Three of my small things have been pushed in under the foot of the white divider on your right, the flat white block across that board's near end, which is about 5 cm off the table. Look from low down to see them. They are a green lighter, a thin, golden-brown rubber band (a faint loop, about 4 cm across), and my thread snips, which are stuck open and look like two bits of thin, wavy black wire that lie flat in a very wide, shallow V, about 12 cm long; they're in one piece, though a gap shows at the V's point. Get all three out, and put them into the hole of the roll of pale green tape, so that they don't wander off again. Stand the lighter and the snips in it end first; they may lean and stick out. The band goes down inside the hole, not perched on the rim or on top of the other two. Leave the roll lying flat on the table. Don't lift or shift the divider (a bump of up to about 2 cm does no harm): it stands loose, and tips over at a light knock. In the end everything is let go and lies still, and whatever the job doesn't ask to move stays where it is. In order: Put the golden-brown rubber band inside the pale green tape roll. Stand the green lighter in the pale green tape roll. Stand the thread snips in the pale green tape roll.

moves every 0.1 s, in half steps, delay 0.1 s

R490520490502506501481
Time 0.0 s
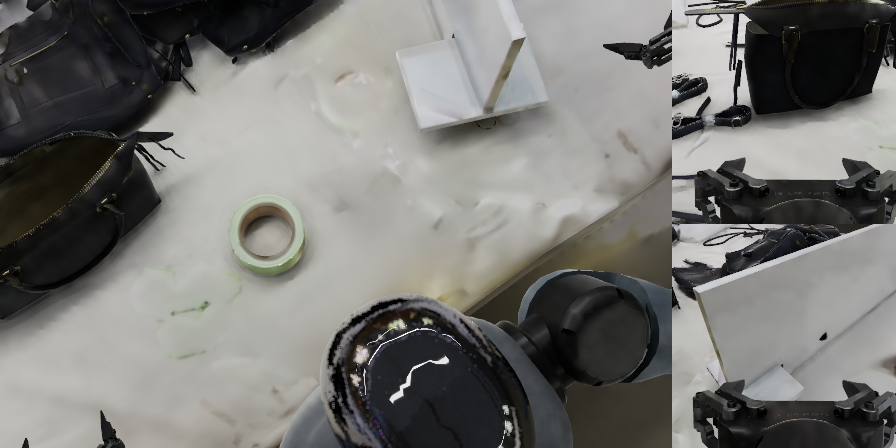C574 R592798413429560537546500589103e645771295 L407835282472557577594499534104e504801175

R480540480503512502481
R469554469502514504466e488518436
R465552471502512504476e488514436
R464558465502512504465
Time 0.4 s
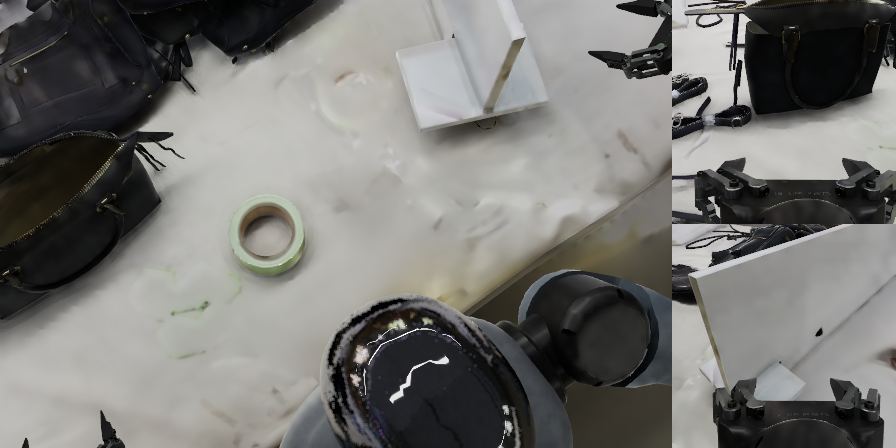C574 R589806410432558545554500584074e643775287 L407835282472557577594499534104e504801175

R464558468504514505476
R473534479502508504485
R474534481502508504478e487506465
R473548479503512502481e481510453
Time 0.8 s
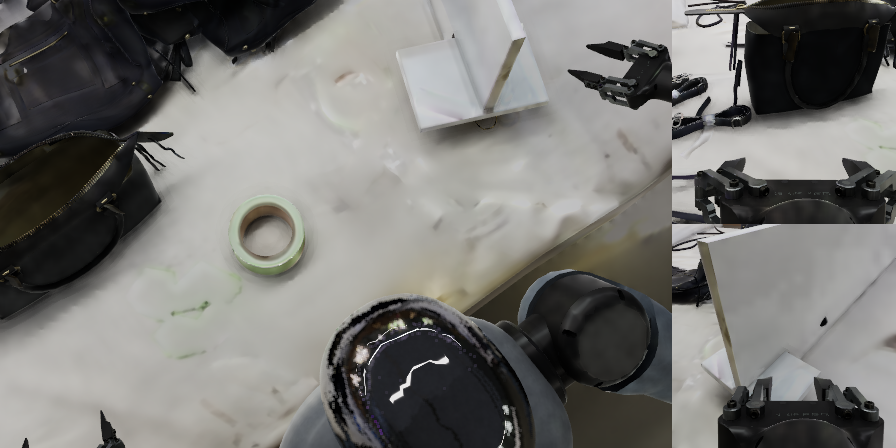C574 R584815405434555551562500579043e638780275 L407835282472557577594499534104e504801175

R470564467500512503487
R468558473503512502487
R468558476504512505490
R467560475504512505493
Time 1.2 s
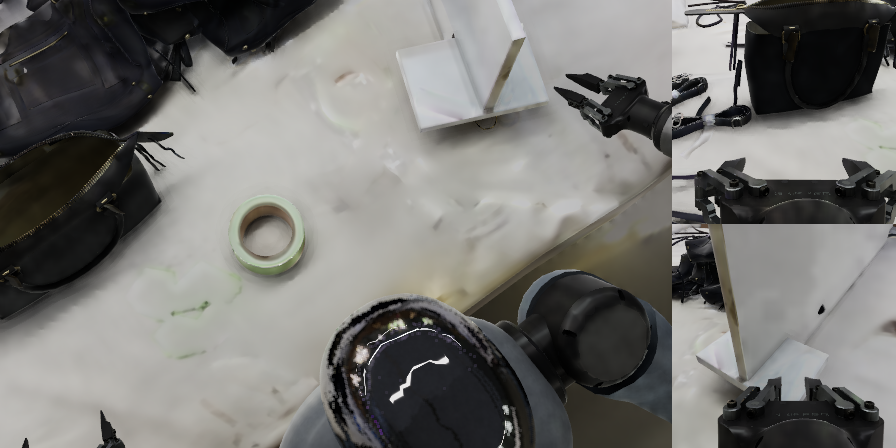C574 R580827400439553559569500572022e633784266 L407835282472557577594499534104e504801175

R471562475502512504500
R471562475502510504500
R473560479503510502500
R473560479503512502500
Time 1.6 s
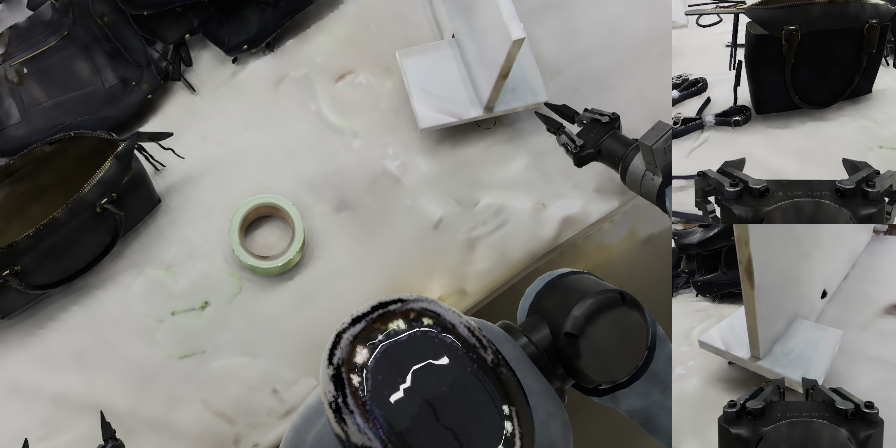C574 R575840395443551565575500566018e625789257 L407835282472557577594499534104e504801175

R474552481502510504500
R479544484502508504500e494496485
R487536490503506502500e506486495
R491532486499504502500
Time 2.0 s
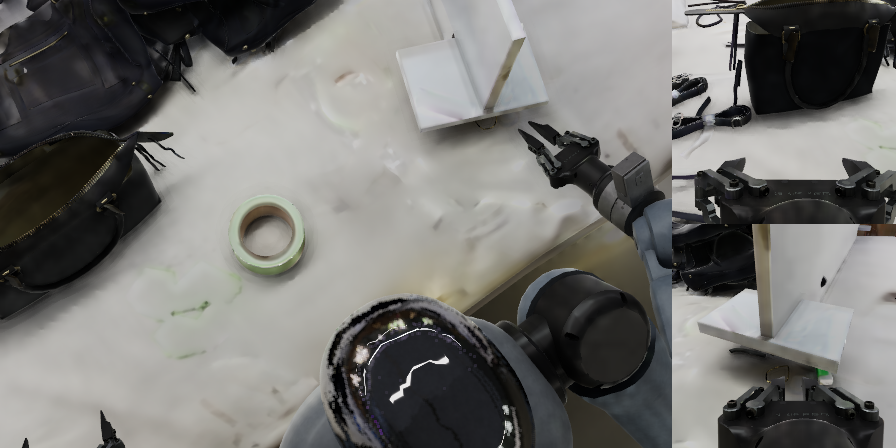C574 R571850393447548570580500561018e620792252 L407835282472557577594499534104e504801175

R493524490
R493520492502504501500
R494516495e515486504
R494516495e526478509
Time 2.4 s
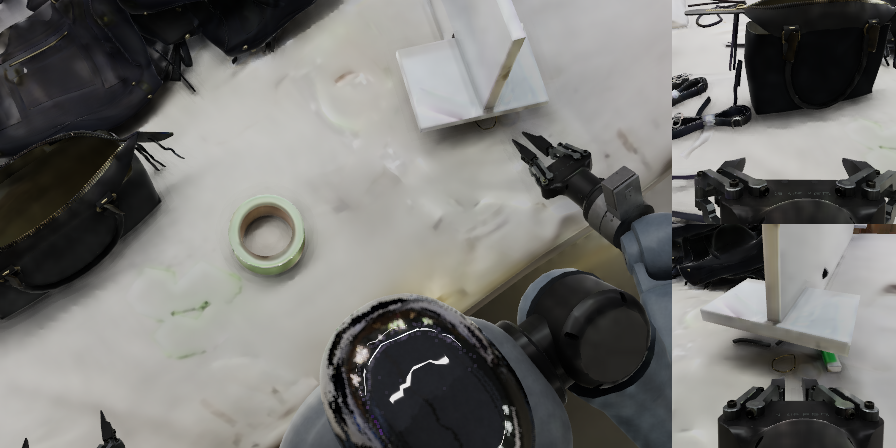C574 R569855391448547572581500558018e620791251 L407835282472557577594499534104e504801175

R496514495498502499500
R495514494
R495512494e512490504
R495510496502502501500e516486509
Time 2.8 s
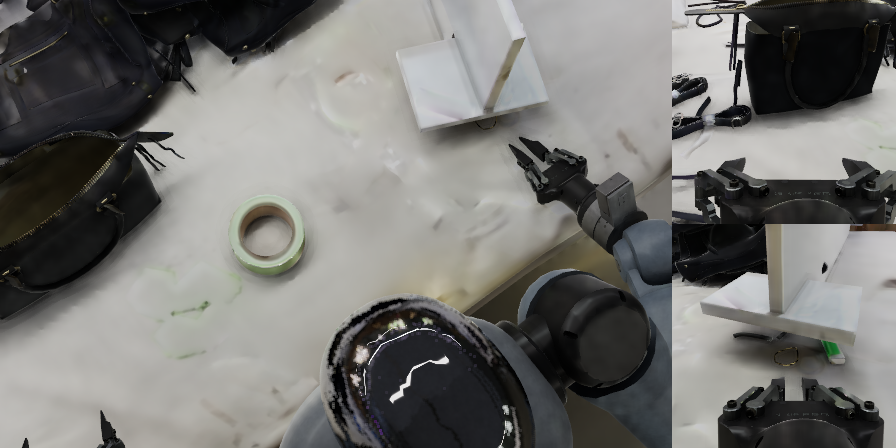C574 R569857390450547572582500557018e622789252 L407835282472557577594499534104e504801175

R498508496
R498506496
hold
hold
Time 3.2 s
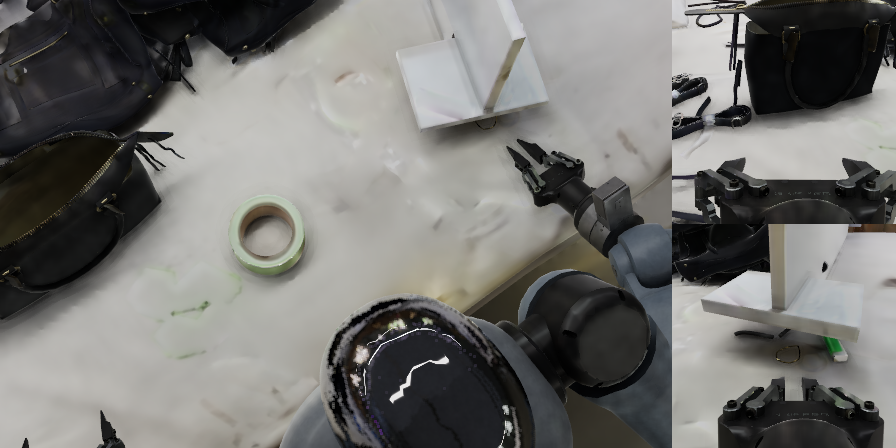C574 R568858389450547573582500557018e624788253 L407835282472557577594499534104e504801175

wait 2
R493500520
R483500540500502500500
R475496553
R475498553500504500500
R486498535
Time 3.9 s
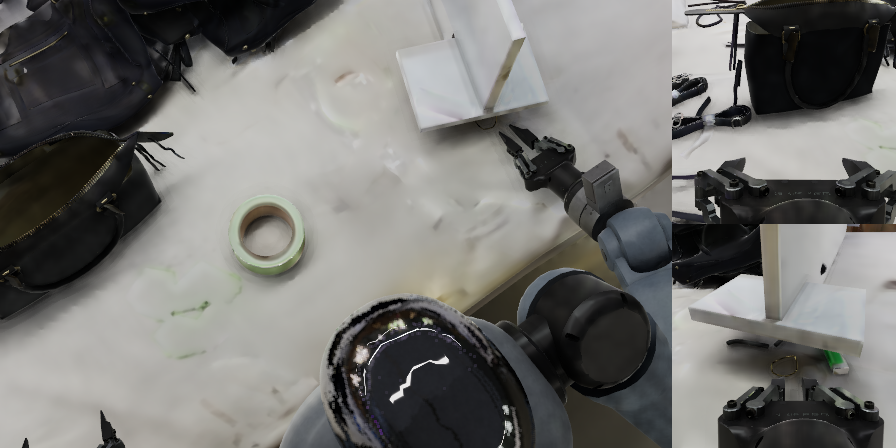C574 R565858397451547573583500555018e624792259 L407835282472557577594499534104e504801175

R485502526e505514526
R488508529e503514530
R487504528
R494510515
